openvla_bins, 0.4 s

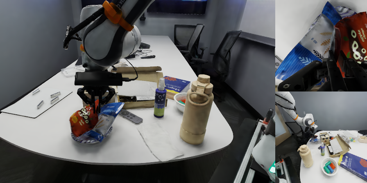R -152 67 609, -10 88 46, -97 0 -23, 14. Camera 448, 2 -90 -43

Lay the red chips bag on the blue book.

129 105 118 128 128 128 0
